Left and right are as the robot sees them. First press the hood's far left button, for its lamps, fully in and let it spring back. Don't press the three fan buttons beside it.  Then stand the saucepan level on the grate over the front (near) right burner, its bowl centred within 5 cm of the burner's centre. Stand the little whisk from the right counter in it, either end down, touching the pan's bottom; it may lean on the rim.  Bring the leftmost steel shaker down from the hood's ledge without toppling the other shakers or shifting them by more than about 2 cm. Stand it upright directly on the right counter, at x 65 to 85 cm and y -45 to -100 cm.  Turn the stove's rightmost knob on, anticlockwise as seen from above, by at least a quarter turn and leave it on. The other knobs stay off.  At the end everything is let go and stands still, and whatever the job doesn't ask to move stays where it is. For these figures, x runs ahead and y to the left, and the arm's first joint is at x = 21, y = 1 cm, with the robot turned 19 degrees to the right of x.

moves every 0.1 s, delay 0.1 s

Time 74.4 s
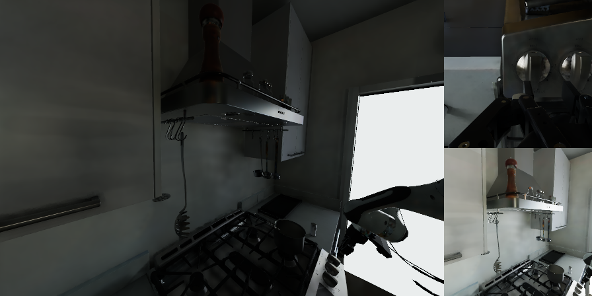C505 R654647416471592526430498428039e658525301

R505495503501502497500
R504495504501502497500
R503495504
R503496504
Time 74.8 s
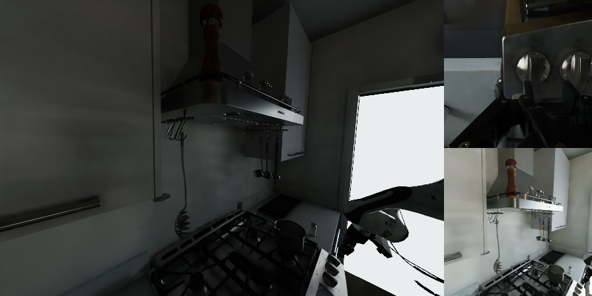C505 R655647416472592526430498429039e658525300

R503497504
R502499503
R502500502
hold
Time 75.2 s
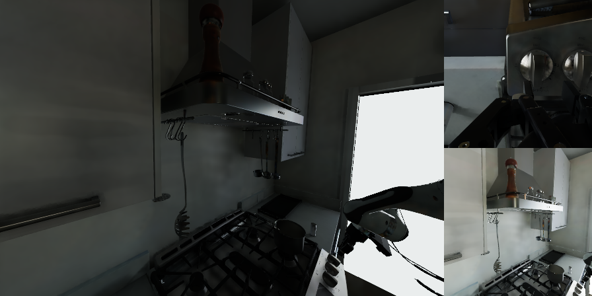C505 R655645417473592527429500430039e657525300

hold
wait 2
R498511503
R496521506
R493528508
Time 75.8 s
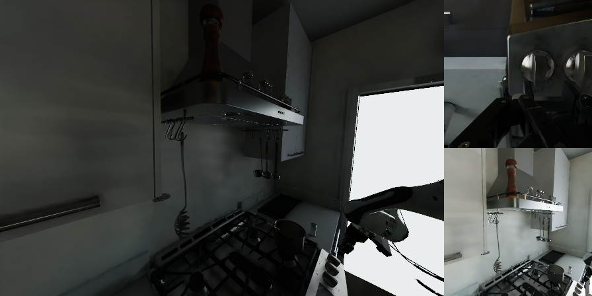C505 R656646417474593528428501430039e657525300

R491531510
R492526510
R494522510
R495517511
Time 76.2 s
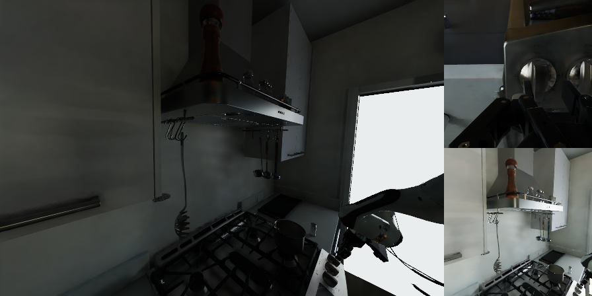C505 R654654417475593527428501431039e656526307

R496513512
R496510512
R497509512
R496509512
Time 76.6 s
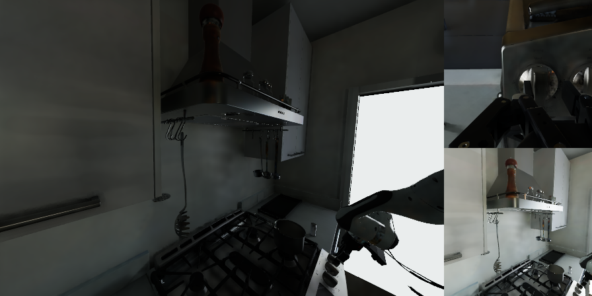C505 R653657418475593527428501430039e655526310

R496510512
R496511512
R497508512
R498506511
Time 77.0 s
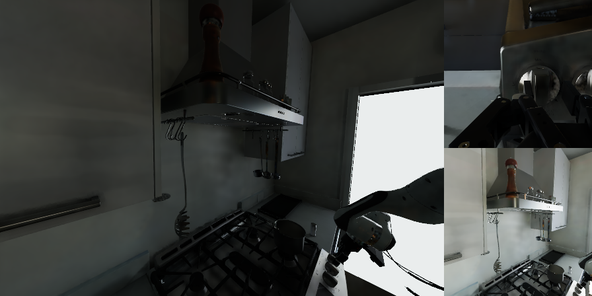C505 R652659418475593527428500430039e655526313

R498503511
R498502510
R498501509501499502461
R498501509501499502461
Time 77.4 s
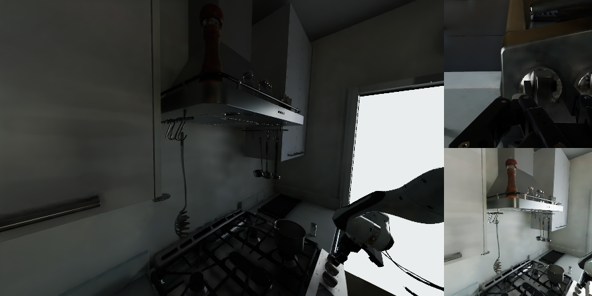C505 R652660419475593527428500430037e654527314

R499502507500499501464
R500502505500499501474
R500500500500500500500
R500500500500500500504
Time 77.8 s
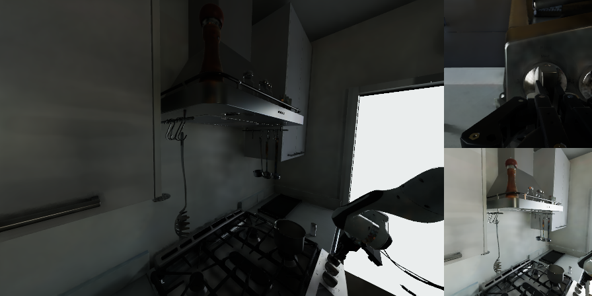C505 R652660421474592528428501430012e654527315

hold
hold
hold
hold
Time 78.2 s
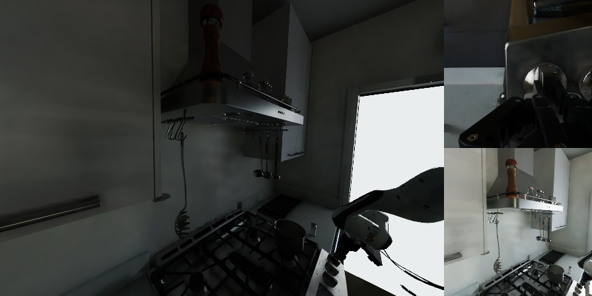C505 R652660421474593528428501430017e654527315

R500499500
R501498499
R501498499500500500483
R500498499500500500483
R500498499500500500486
R501498499500500500487
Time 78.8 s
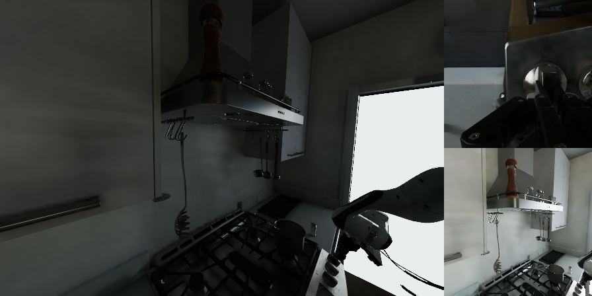C505 R652660421474592528428501430012e654527315

R501498499500500500487
R501498499500500500487
R501498499
R501498499
R501498499
R501498499
R501498499
R501498499
R501498499
R501498499
R501498499
R501498499
R501498499
R501498499
R501498499503491497490
R501498499506481494490
R501498499511463489490
R501498499515449485490
